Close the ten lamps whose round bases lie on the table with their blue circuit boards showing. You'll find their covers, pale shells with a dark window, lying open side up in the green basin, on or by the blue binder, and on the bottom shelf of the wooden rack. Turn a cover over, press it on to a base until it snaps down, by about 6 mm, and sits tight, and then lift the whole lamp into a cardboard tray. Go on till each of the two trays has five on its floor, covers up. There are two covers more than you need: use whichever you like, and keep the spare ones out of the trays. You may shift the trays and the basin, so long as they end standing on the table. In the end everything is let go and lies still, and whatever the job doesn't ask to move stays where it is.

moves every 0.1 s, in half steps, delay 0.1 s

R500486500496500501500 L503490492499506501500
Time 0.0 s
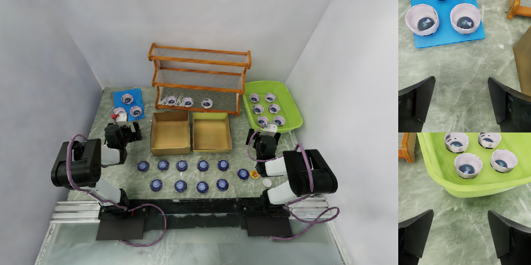C559 R585701369524531592597491478088 L415706379495538592600498506088

R500472500493500501500 L507480482499510501500
R499428501484500507500 L518450455496528504500
R500388508479500509500 L530420436494544506500
R512372519466502513500 L557402415489562508500
R525394512449502516500 L587408400481574510500
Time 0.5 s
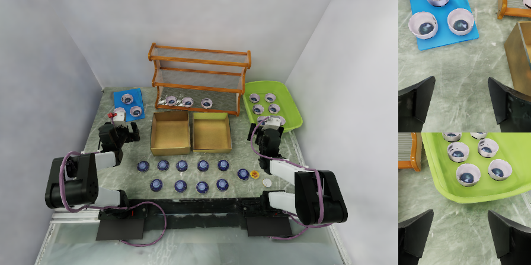C559 R585681372522531593598494479088 L417693372505536593600501495088

R555472519430502517500 L626430401473584509500
R573528527422498520500 L646444401467588509500
R592574544423498521500 L665456403464588509500
R599586560432494521500 L667458400464588509500
R593586568443490519500 L655452404469580511500
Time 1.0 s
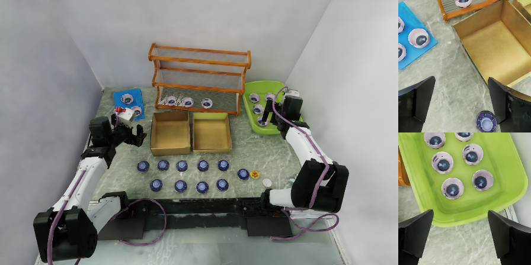C559 R605682386521568570597497474088 L445675357548548574582505443088

R588582574450488517500 L640446407474574511500
R571574562460488516500 L612454423479562509500
R560566551466490513500 L588468435480550508500
R538544528476492509500 L552484453483534505500
R524524516483494505500 L533488465489522503500
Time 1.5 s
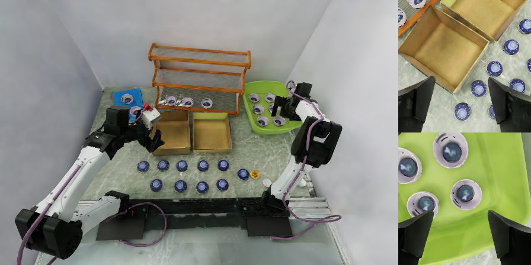C559 R619698398512585552597500477088 L463667346565558549559502419088

R511504506491494503500 L519490476494514500500
R508494506496494501500 L514488483499512499500
R508490506 L513486490500510497500
R510492507 L510484493500508497500
R508494506 L511482495501508496500
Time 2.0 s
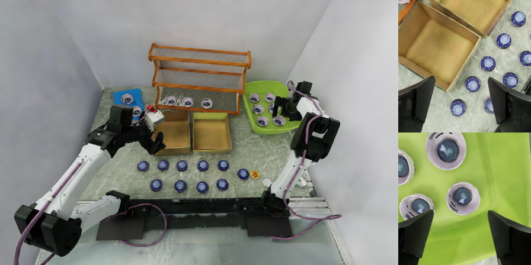C559 R619699398510586549598500479088 L464668344565560546557501418088

R508492506 L511482495501508496500
R510492507 L510484496503508497500
R510492507 L509490497501506499500
R508492506 L506498497
R506496503
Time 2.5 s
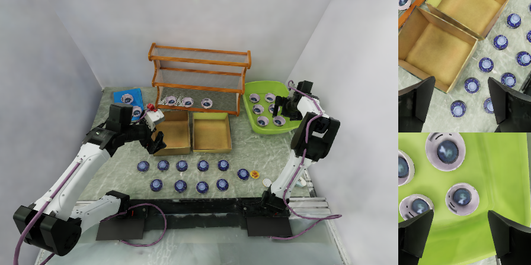C559 R620698398510586550598500479088 L466666344568559545554501416088

hold
hold
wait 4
R500504503
R499510504
R498526507
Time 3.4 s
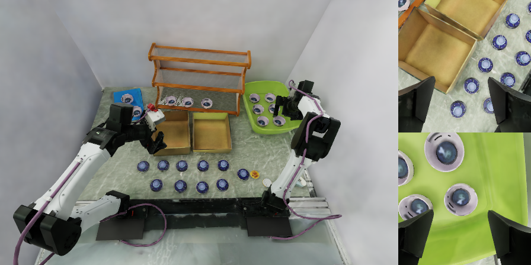C559 R620698398510587549598500480088 L466666344568559544554501416088

R500538511
R501546513
R500550511
R497546508
R496542504
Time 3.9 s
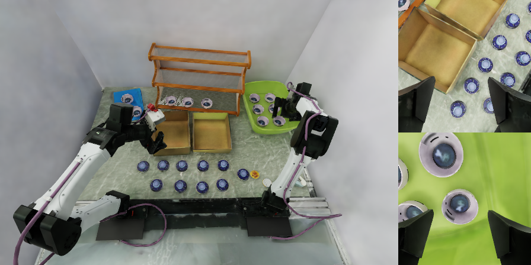C559 R621704400510586549598500480088 L466666344568559544554501416088

R496536501
R494530500
R494526497
R493524496
R493522493
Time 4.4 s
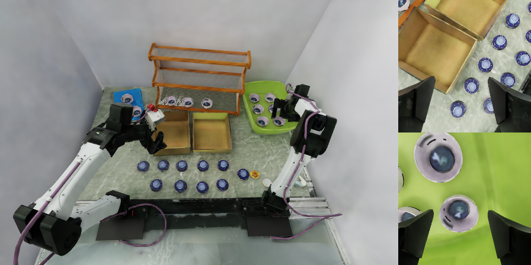C559 R621706402510586550598500480088 L466666344568559544554501416088

R492522491
R492522491
R492520491
R493516493
R497508497
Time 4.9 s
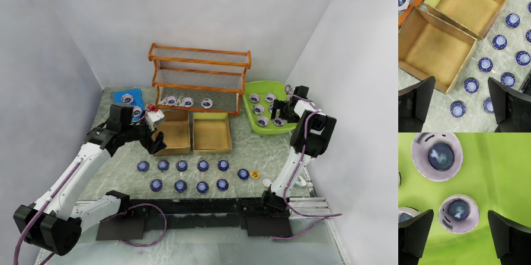C559 R621709400510586549598500480088 L466666343568559544554501416088

hold
hold
hold
hold
hold
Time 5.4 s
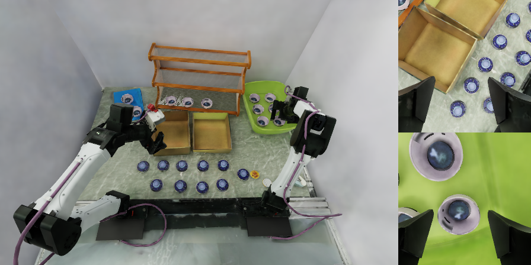C559 R621709401510586550598500480088 L466666343568559544554501416088

R499500499500502500462
R499500499500502500462
R499500499500502500473
R500500500500502500487
R499500499500502500487
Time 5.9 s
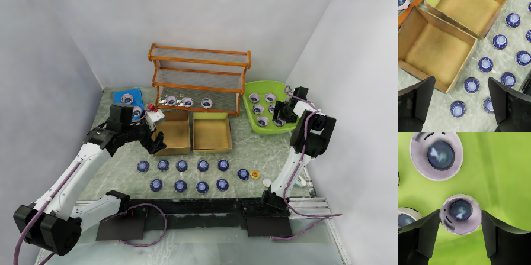C559 R621709401510586550598501479064 L466666343567559544554501416088

R499498499500502500487
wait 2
R500498500
R499496499
R500482500 L501496501500500494500
R500468500 L506496503500498492500
R489438497499498504490 L514490509500496477500
R477408494497498508490 L524482513501492463500
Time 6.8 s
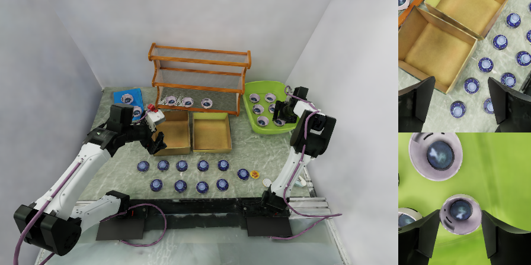C559 R620709400509587548598501478064 L466667344569557545555499417088

R445376486493496521490 L535472519504490443500
R417352483491494531490 L540462528506486431500
R375342471488492548490 L549450534509486422500
R344344456483490558490 L552436539512486417500
R327354441477490566490 L552426542514486414500
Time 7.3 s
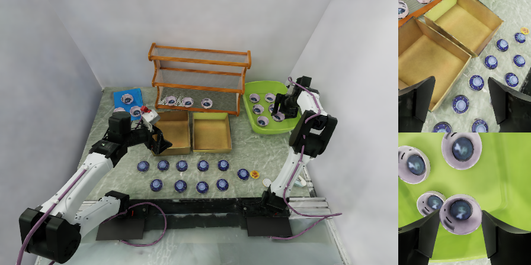C559 R606690399491591542596519480064 L473668347579530553560477424088

R320360431472492572490 L550420541516484413500
R316370424470492573490 L552418542516486418500
R315382423469492574490 L549420542516486424500
R308410418466492577490 L544424543517486440500
R304422420466492577490 L537430542516486454500
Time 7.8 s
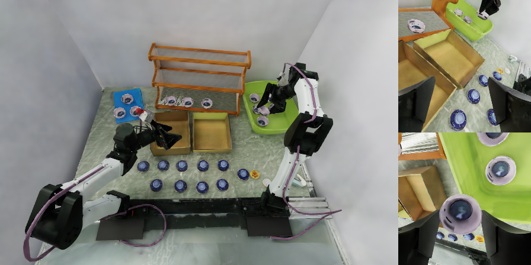C559 R576675390455586526584550478064 L483664354580498560552455428088

R302428424469494577490 L528438534516488468500
R299432421470494579490 L521452530513490479500
R302428427474494577490 L512460527512490486500
R306422440480496577490 L508466523510492490500
R309418448484498579490 L505468523510492493500
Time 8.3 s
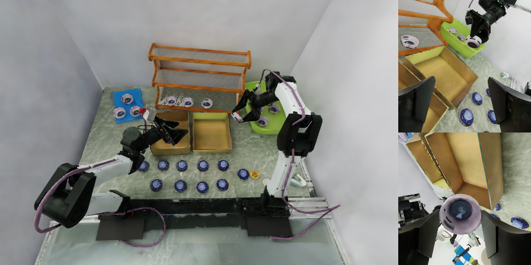C559 R543674378427568508563571467064 L487661356578489561550452428088

R311418451483498580490 L502468520509494495500
R317416457484498579490 L502470520507494496500
R324410464486496580490 L501472518506496494500
R346410473490496573490 L502474517506496494500
R370406480496496568490 L501476516504496496500
